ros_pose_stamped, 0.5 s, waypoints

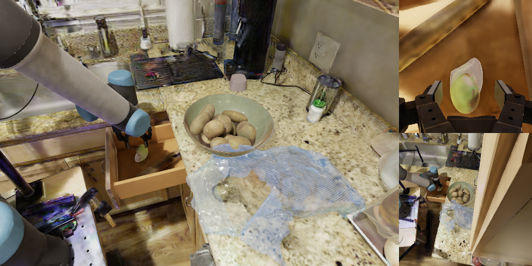R 360 311 -71, -3 -7 -100, -90 44 -1, 58. Camera 259 -353 606, 36 62 -70, 86 -50 0
pose: {position: {x: 0.3604, y: 0.3110, z: -0.0706}, orientation: {x: 0.529, y: -0.848, z: 0.023, w: 0.032}}
gripper: {position: 0.0580}

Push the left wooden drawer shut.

pose: {position: {x: 0.3229, y: 0.2997, z: -0.0390}, orientation: {x: 0.400, y: -0.917, z: 0.007, w: 0.010}}
gripper: {position: 0.0578}
